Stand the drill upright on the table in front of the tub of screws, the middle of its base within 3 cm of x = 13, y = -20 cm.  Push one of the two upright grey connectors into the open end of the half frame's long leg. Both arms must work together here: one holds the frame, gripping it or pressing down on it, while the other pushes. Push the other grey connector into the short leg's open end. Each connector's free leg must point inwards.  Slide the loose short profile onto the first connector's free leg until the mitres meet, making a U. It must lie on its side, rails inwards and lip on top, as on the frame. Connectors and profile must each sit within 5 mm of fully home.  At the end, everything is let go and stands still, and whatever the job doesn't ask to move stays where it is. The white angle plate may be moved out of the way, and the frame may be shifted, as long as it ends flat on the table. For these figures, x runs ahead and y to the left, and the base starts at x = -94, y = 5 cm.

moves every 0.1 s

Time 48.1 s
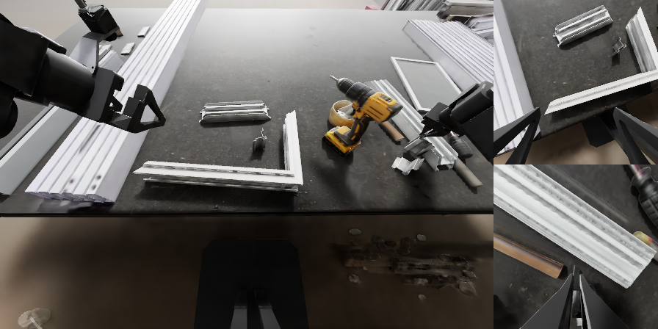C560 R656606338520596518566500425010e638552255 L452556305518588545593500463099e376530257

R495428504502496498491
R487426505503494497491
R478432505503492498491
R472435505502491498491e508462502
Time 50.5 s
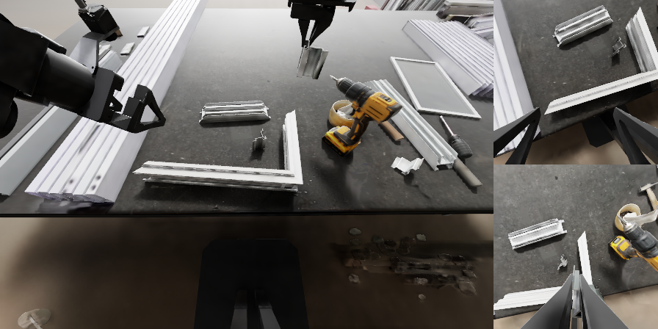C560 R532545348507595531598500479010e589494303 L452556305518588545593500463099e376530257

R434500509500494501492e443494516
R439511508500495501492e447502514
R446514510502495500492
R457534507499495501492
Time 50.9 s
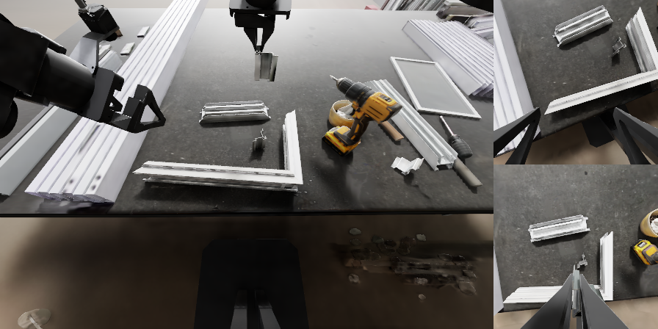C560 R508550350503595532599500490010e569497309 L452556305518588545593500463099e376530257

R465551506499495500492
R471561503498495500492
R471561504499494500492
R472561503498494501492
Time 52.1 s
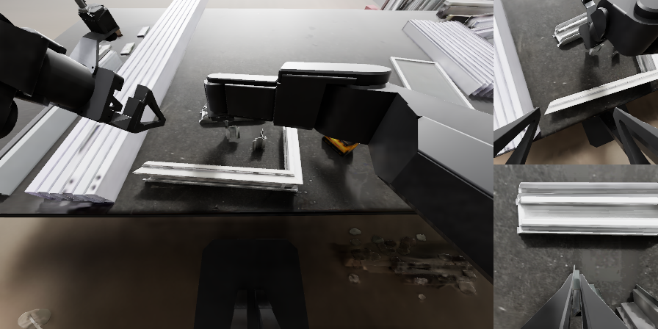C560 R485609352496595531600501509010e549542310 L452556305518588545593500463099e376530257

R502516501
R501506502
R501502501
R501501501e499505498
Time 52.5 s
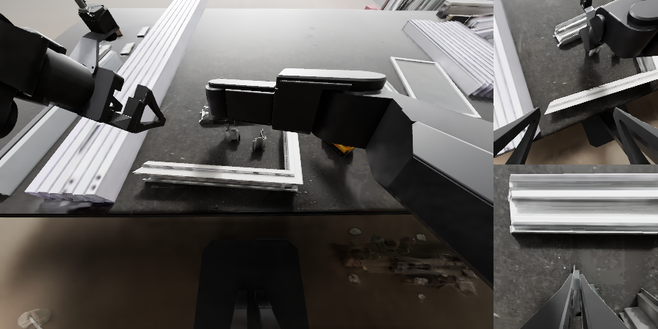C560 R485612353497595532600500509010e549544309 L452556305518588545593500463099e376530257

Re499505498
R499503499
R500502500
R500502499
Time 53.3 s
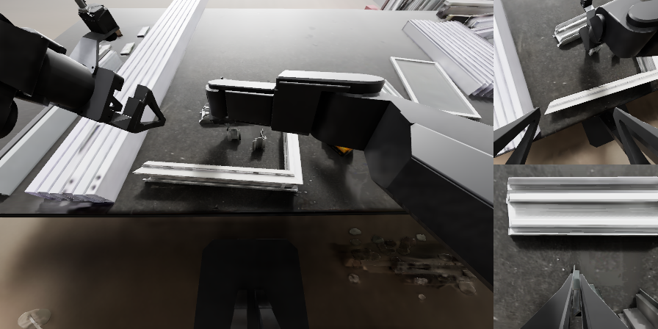C560 R486612353498595532600500508010e549545309 L452556305518588545593500463099e376530257

R499502498
R500500500
R500498502
R501497502501500500518
R501497503502500500518 Le499492499
R500498501501500500515 Le499492499
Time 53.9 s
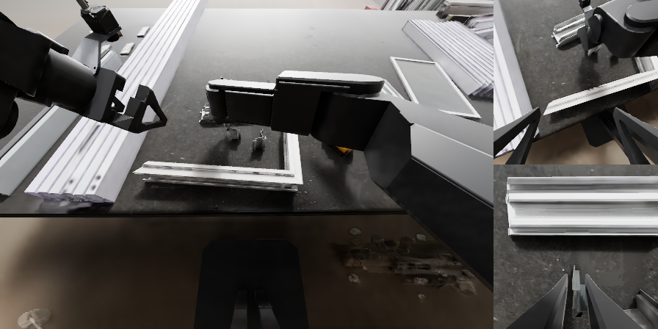C560 R485612353498595531600500508024e549545309 L453556305518588544593499463099e376529258

R501497501 L498499499
R500496502 L498500499
R500496502
R500496502
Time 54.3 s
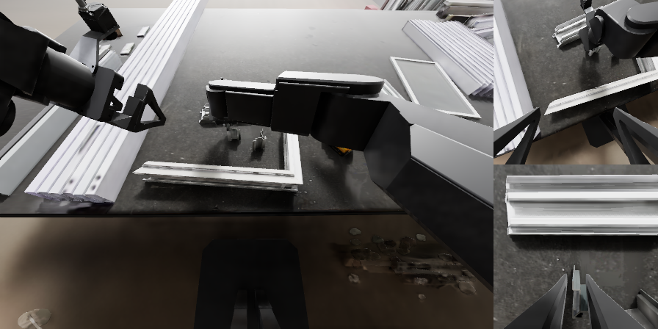C560 R485612353498595531600500508025e549545309 L452556305518588545593500463099e376529257

R500485502 L512512494500508499460
R501475501 L524522490501515499460
R499460502 L537541481498523499475
R499450503 L548550478499530498500e509521513
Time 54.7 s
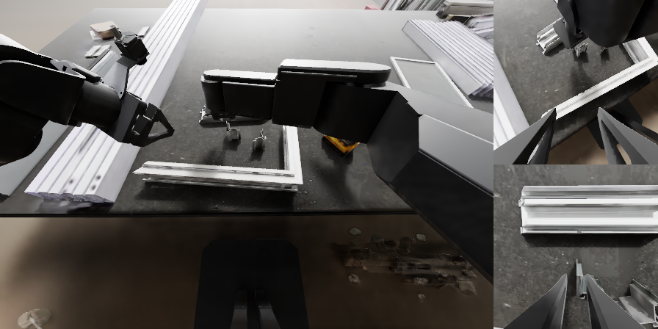C560 R484603352498595531600500508025e550540310 L462565302530585544581502441057e377533258

R511467490497498500505 L553551474497530498500e516526522
R523489476493496498505 L551546475497528499500
R536500461488495497500 L557539471496526498500
R541502449485493497500 L555536471496523499500
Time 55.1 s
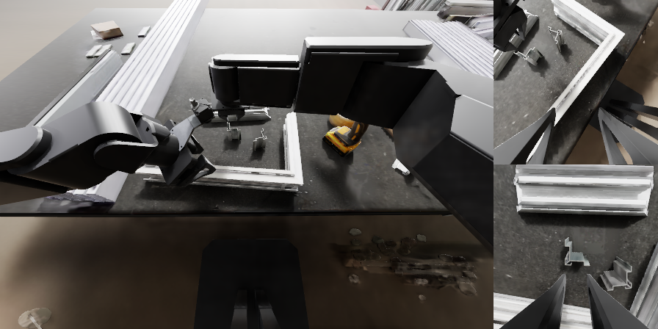C560 R493597341498599517599500512029e559534312 L484580292546584529551502414058e385544268

R542499446486491497500e546495498 L560529466497523499500
R543496447486492497500 L559527464496522500500
R540498448486492497500 L562524461496523499500e558543535
R540499448486492497500 L560525464497522500500e562541530
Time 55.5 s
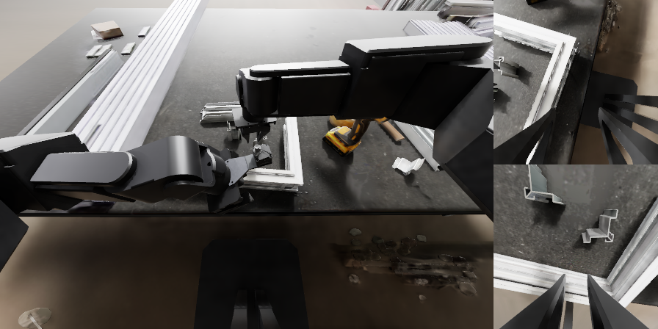C560 R509597319501600495598500522029e575532310 L506589278553584512520501402058e405557283

R530499463490494498500 L560525463495521500500
R521499475494496498500e517486497 L558523467497520500500
R511499488497498499500e506485500 L544519476498514500500
R506496499 L530515483498509501500
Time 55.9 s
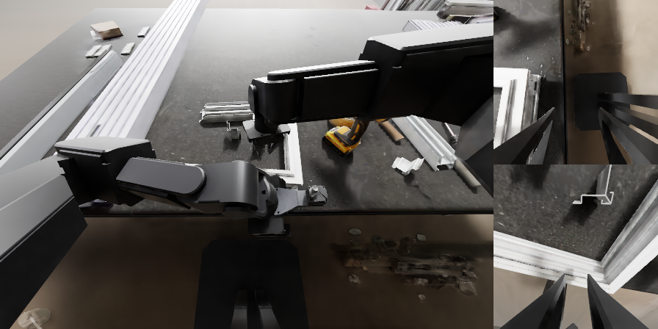C560 R515597310503599487596501526029e581529309 L525595266553584496495499400058e425566292

R505498501 L515509492498504501500
R505500500 L509505496
R505500499 L505503497
R505500500 L505503497
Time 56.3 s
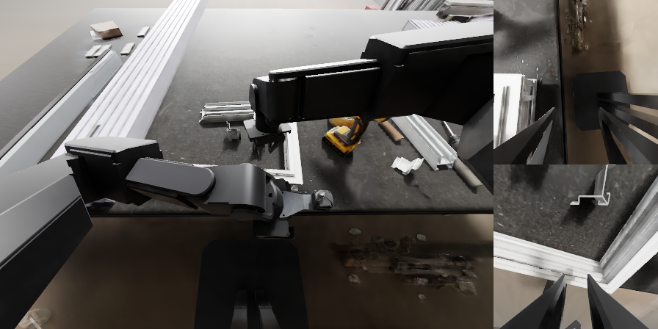C560 R516597311503599487597500526029e581529309 L526596266553585495493499400058e428567292

R503499500 L505503497
L505503497
L504502497
L502501498
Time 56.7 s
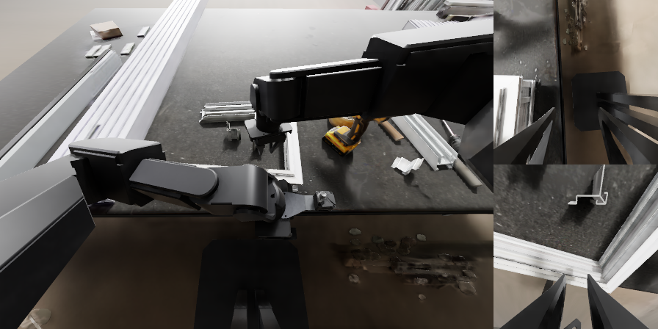C560 R517597311504599487597500526029e582529310 L527597265553585494493498400058e429568293

hold
B506500500
B511500500
B515500500
B519500500
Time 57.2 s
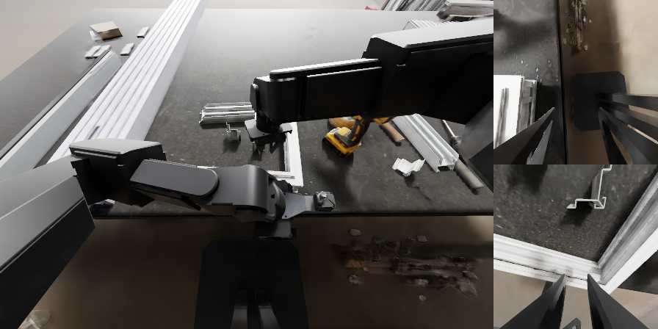C561 R513596314503599487597500525029e578527313 L523596269553585494492497400058e424567297

B520500500
B520500500
B520500500
B519500500
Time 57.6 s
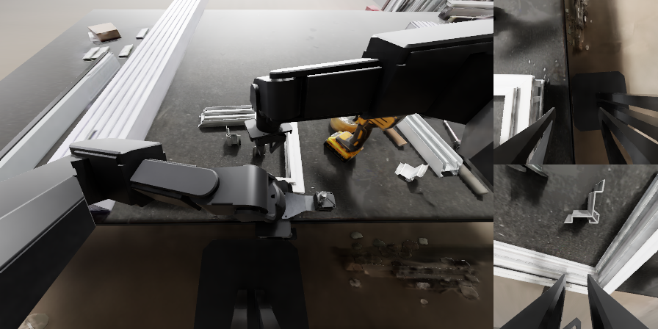C560 R514597314504599487597500526029e579528313 L525597269553585494493497400058e426568296

B519500500
B519500500
B519500500
B520500500
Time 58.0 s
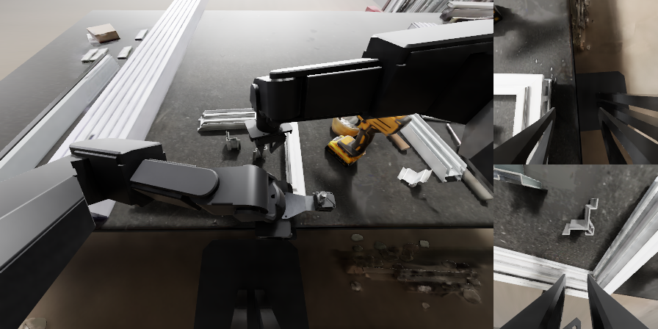C561 R513594313504599487597500526029e578525311 L524594267553585494493497400058e425565294

B520500500
B520500500
B520500500
B519500500
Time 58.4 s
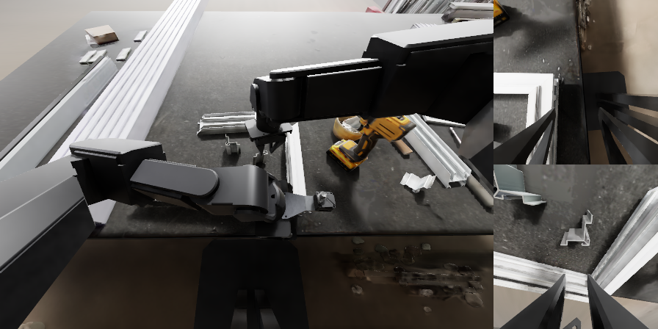C560 R514594313504599487597500526029e579525311 L525594267553585494493497400058e426565295

B519500500
B519500500
B519500500
B520500500
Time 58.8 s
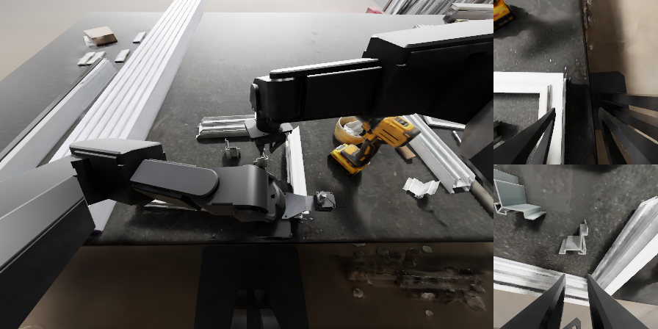C560 R512594313504599487596500526029e577526312 L523595268553585494493497400058e424565295

B520500500
B520500500
B520500500
B519500500
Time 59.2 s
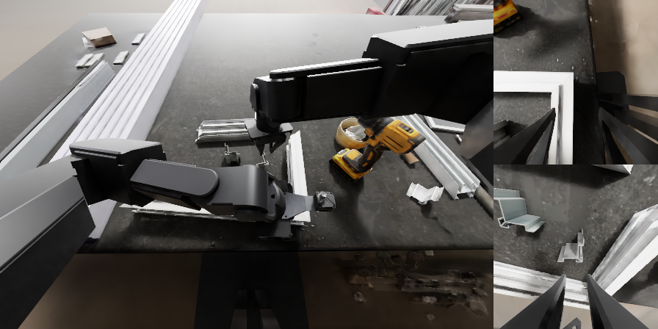C560 R513599312504599487597500526029e578530310 L524599266553585494493497400058e425570294

B519500500
B519500500
B515500500
B510500500
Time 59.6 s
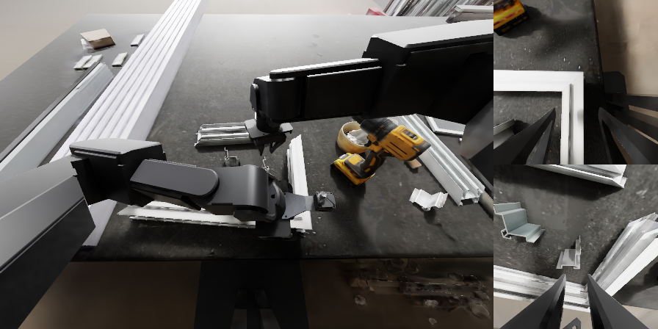C560 R515596311504599487596500526029e581528310 L527597265553585494493497400058e428567292

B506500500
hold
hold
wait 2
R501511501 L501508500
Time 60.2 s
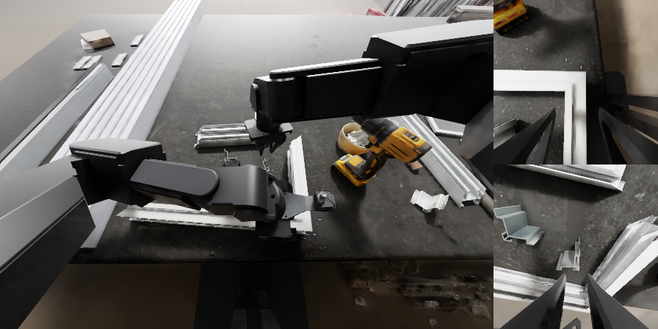C560 R514594313503599487597500526029e579526311 L525594267553585494492497400058e426565295

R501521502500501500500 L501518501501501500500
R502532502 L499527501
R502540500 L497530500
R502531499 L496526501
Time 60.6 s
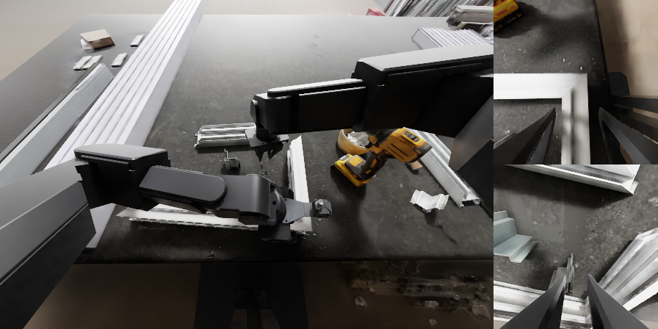C560 R514605314503599487597500525029e579532310 L527602266554584493490498401058e426567293

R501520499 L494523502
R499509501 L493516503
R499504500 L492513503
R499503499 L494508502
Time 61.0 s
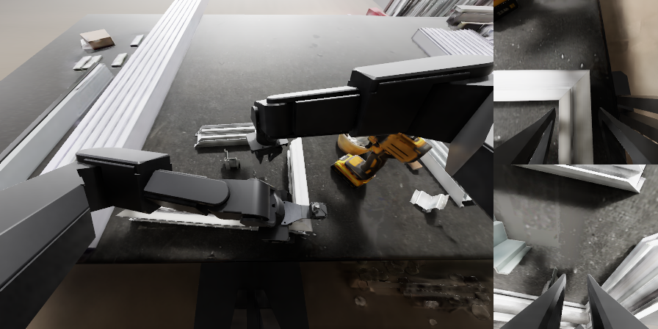C560 R514608314503599487597500525029e578535310 L527606266554584493490498401058e426569292

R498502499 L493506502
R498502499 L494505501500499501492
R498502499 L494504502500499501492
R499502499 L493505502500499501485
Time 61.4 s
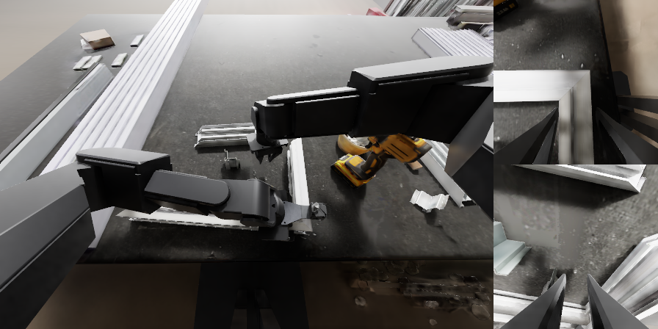C560 R514608314503599487597500524029e578535310 L527607267554584493490498401048e426569292

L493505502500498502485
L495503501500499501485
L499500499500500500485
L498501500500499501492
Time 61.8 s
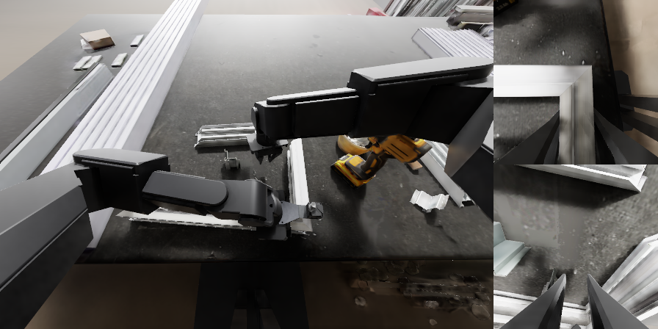C560 R515609314503599487597500524029e578535310 L526607267554584493491498400037e425569292

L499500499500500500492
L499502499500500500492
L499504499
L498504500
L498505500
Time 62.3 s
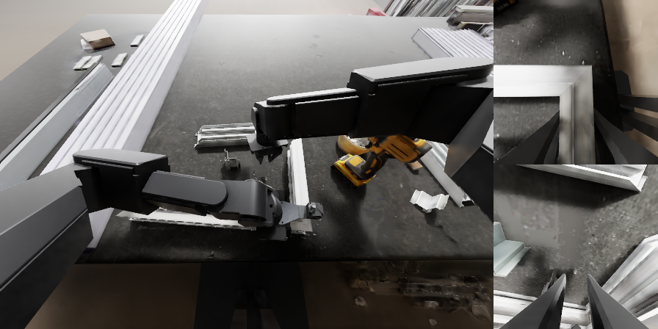C560 R515609314503599487597500524029e578535310 L526607267554584494491499400037e425569292

L498505500
L498505500
L498505500
L498505500
L498504500
L498505500
R497488495500497500500 L498504500
R493476491500494500500 L498505500
R484463480500486500500 L498505500
R476454475501480501500 L497505500
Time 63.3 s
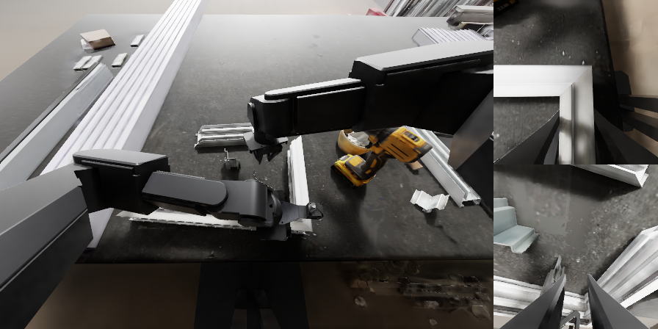C560 R512600310506599487594499534029e576530311 L526607267554584494491499400037e425569292

R477465474500481501500 L498505500
R485479478500486500500 L498505500
R494490488500493500500 L498504500
R498495493499496500500e495489501 L498504500
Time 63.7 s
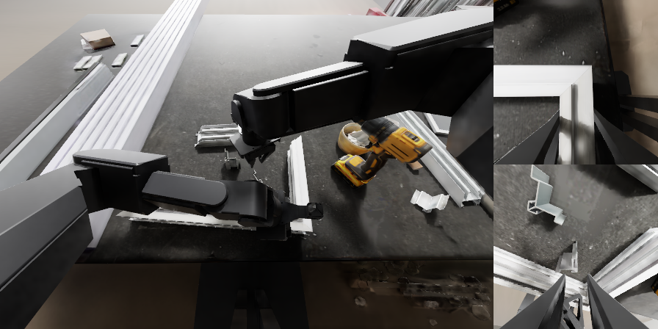C560 R506594303507599487588500547029e570523313 L526607267554584494491499400037e425569292

R500496498e497489501 L498504500
R500495501 L498504500
R498496499 L498504500
R498497499 L498504500
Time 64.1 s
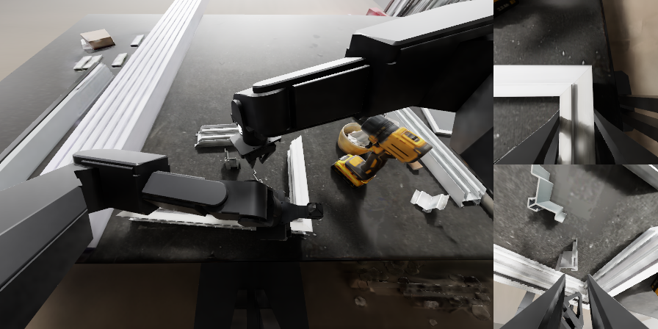C560 R507593303507599487588500548029e570521313 L526607267554584494491499400037e425569292

R499497499 L498504500
R500498499 L498504500
R500498499 L498504500
L498504500
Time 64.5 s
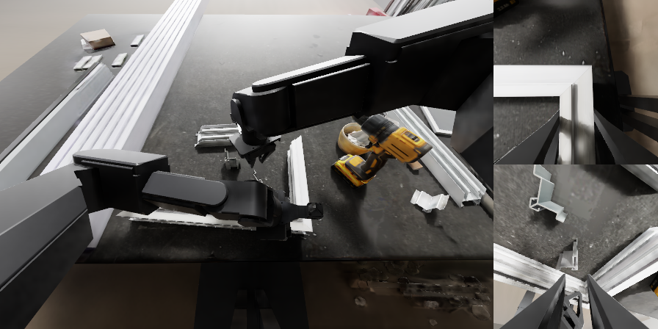C560 R506593303507599487588500548029e570521313 L526607267554584494491499400037e425569292

L498504500
L498504500
L498504500
R500507498500499500500 L498504500
R499515497501498500500 L498504500
R499524497 L498504500
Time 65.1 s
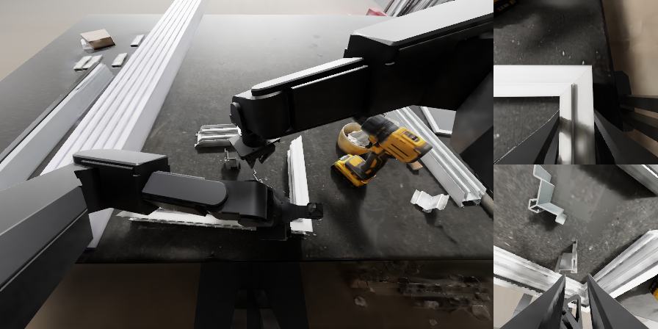C560 R506595303507599489586499550029e569522313 L526607267554584494491499400037e425569292

R499530496499499500500 L498504500
R501531499 L498504500
R502528502 L498504500
R501521503 L498504500
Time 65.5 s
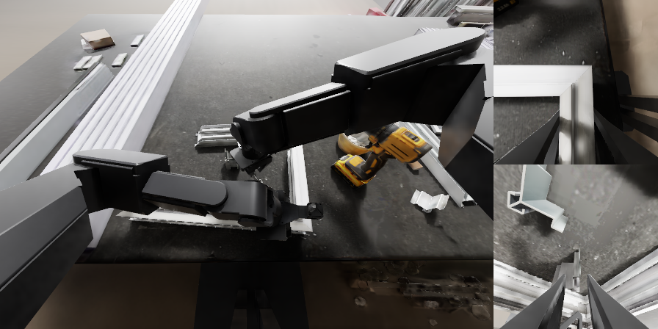C560 R506606302507599488586500552029e568529313 L526607267554584494491499400037e425569292

R501515502 L498504500
R500508503 L498504500
R500505502 L498504500
R500503502 L498504500
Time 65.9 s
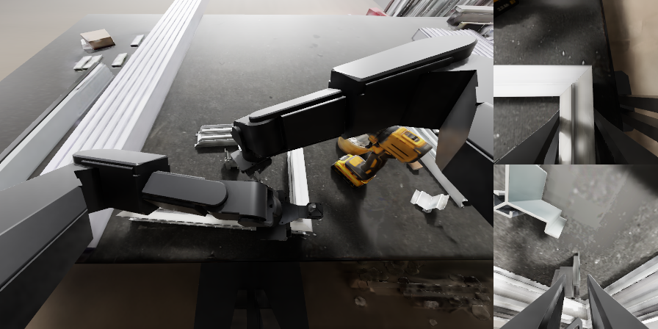C560 R506608302508599488586500551029e568531313 L526607267554584494491499400037e425569292

R500503502 L498504500
R501503502 L498504500
R501503502 L498504500
R501502501 L498504500
L498504500
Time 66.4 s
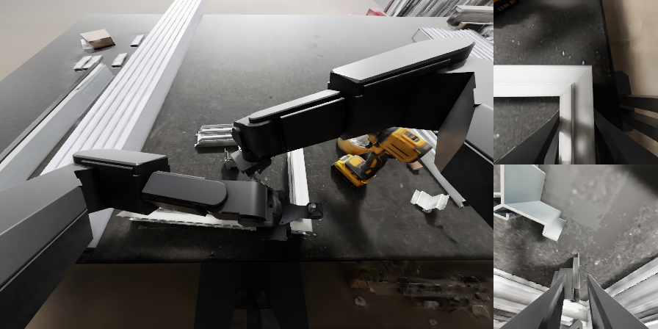C560 R506609302508599488586499551029e568532312 L526607267554584494491499400037e425569292

L498504500
L498504500
L498504500
R500500500500500500492 L498504500
R500500500500500500492 L498504500
R500500500500500500485 L498504500
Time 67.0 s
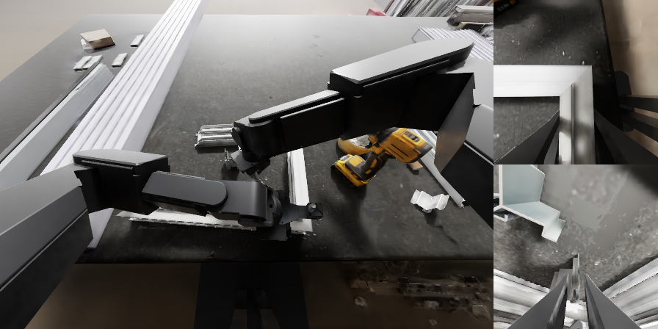C560 R506609302508599488586499551019e568532312 L526607267554584494491499400037e425569292

R500499500500500500487 L498504500
R500499500500500500489 L498504500
R500499500500500500493 L498504500
R500499500500500500495 L498504500
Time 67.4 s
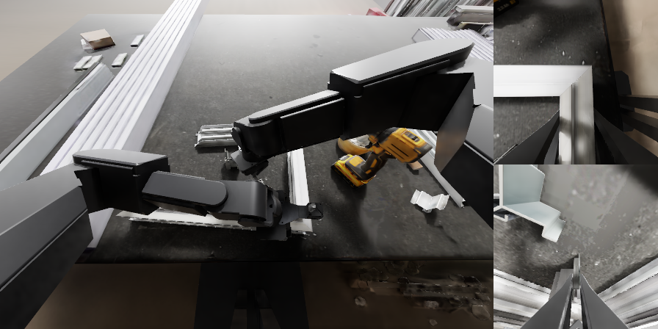C560 R506609303508599488586499551010e568531312 L526607267554584494491499400037e425569292

R500499500500500500495 L498504500
L498504500
L498504500
R501483501500499500491 L498504500
R501467502500498500491 L498504500
R502450509501491502491 L498504500
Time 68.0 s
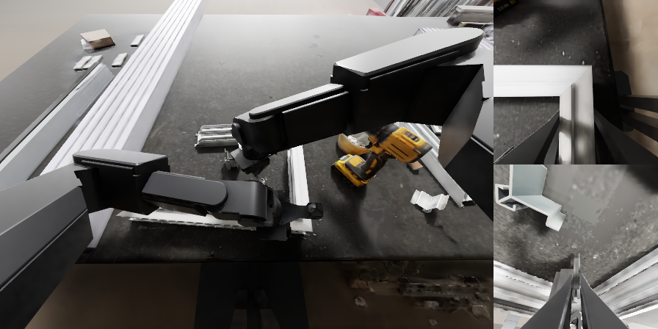C560 R506603302509599487584500554010e569526313 L526607267554584494491499400037e425569292

R503440517502486503491 L498504500
R515451532501481502491 L498504500
R521465542500475503491 L498504500
R531483558501477501491 L498504500
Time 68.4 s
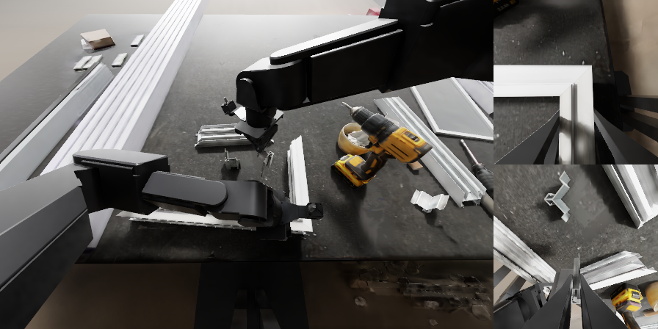C560 R511586313508599488557505582010e576508311 L526607267554584494491499400037e425569292

R535493566501478500491e518472492 L498504500
R535497569500478500491e506478495 L498504500
R536495573501477499491 L498504500
R533503567502482500491 L498504500
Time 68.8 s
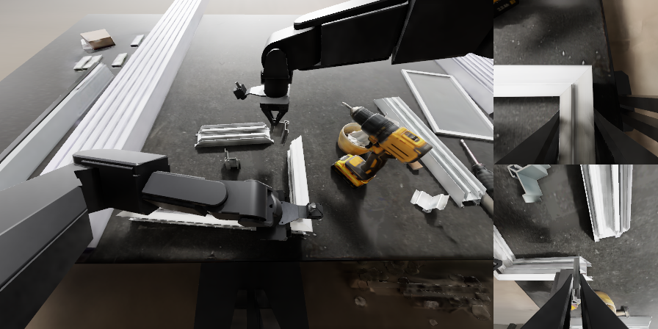C560 R523585336511599491518507598010e580503310 L526607267554584494491499400037e425569292

R530511558501487500491 L498504500
R521523539500491501491 L498504500
R515535525500496500491 L498504500
R509539509 L498504500
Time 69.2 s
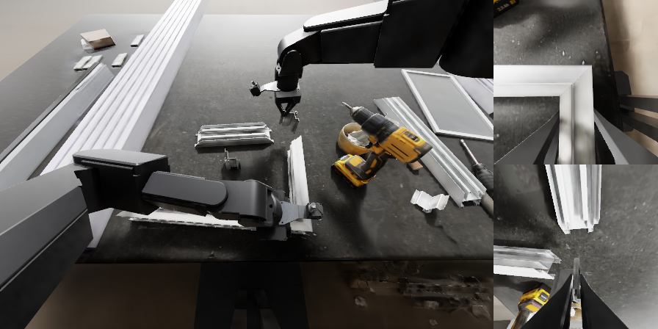C560 R532595351512599493504506600010e577510311 L526607267554584494491499400037e425569292

R507539505 L498504500
R505531502 L498504500
R504525501 L498504500
R500514501 L498504500
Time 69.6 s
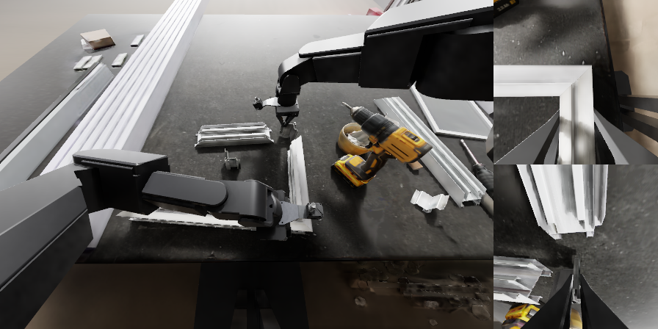C560 R535607352512599493505507600010e575518312 L526607267554584494491499400037e425569292

R499507501e501510500 L498504500
R497502501e502507499 L498504500
R495501500 L498504500
R497501499 L498504500
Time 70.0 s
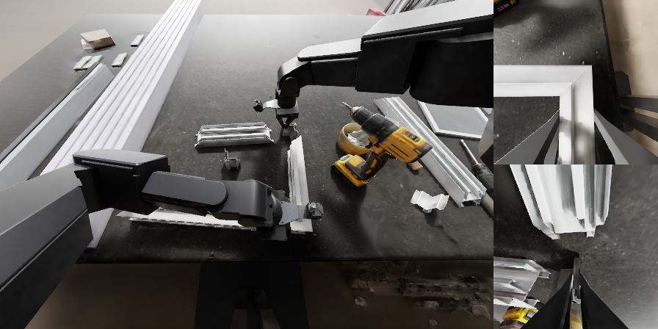C560 R535609352514599493504507600010e575520312 L526607267554584494491499400037e425569292

R497501499 L498504500
R497500499 L498504500
R498500499 L498504500
R498501498 L498504500
R498501498 L498504500
R498500499 L498504500
R501499500500502500492 L498504500
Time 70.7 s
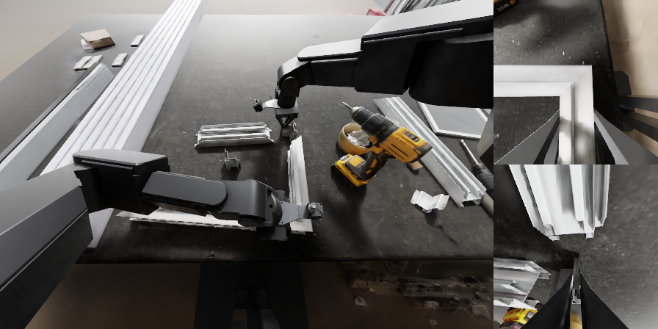C560 R535609352513599493505506600010e576520312 L526607267554584494491499400037e425569292

R503497500500503501492 L498504500
R503498497 L498504500
R501498493 L498504500
R501498490 L498504500
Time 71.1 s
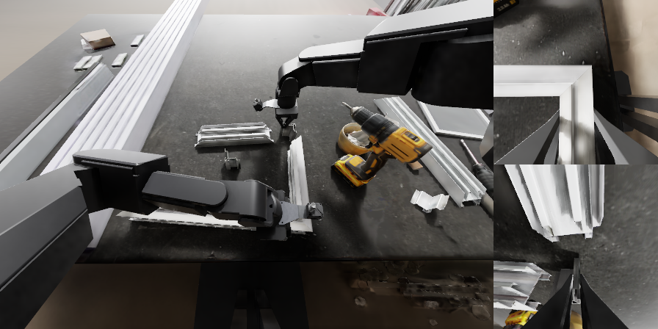C560 R535609352512599494508505600010e577520312 L526607267554584494491499400037e425569292

R501498489 L498504500
R501498489 L498504500
R501498490499499499492 L498504500
R500498490 L498504500
